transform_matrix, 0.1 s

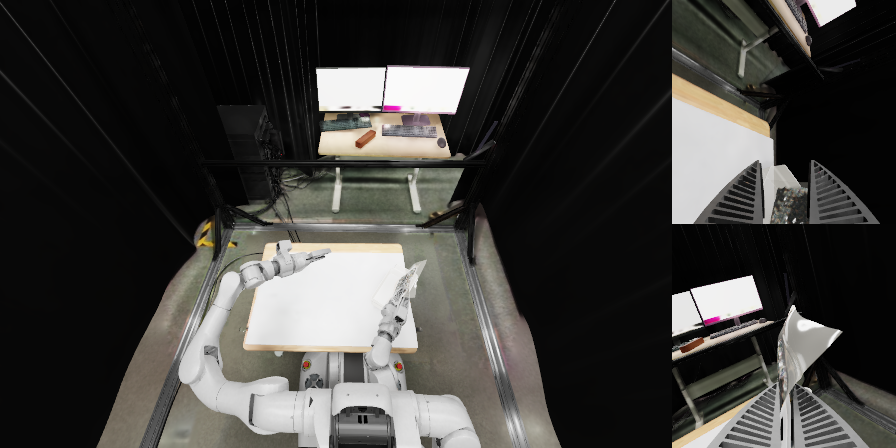R 489 -222 185, 88 -44 -16, -47 -84 -28, 9. L 588 126 315, 55 -71 -44, -5 -55 83, 45. Camera -86 36 1322, 64 4 -77, 3 -100 -3
right matrix: 0.011 -0.468 0.883 0.489 -0.324 -0.838 -0.440 -0.222 0.946 -0.281 -0.161 0.185; gripper: 0.009
left matrix: 0.832 -0.051 0.552 0.588 0.437 -0.552 -0.710 0.126 0.341 0.832 -0.437 0.315; gripper: 0.045

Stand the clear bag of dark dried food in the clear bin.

right matrix: 0.051 -0.511 0.858 0.480 -0.249 -0.839 -0.485 -0.230 0.967 -0.189 -0.170 0.162; gripper: 0.000
left matrix: 0.833 -0.051 0.551 0.588 0.437 -0.550 -0.711 0.126 0.340 0.833 -0.436 0.315; gripper: 0.046
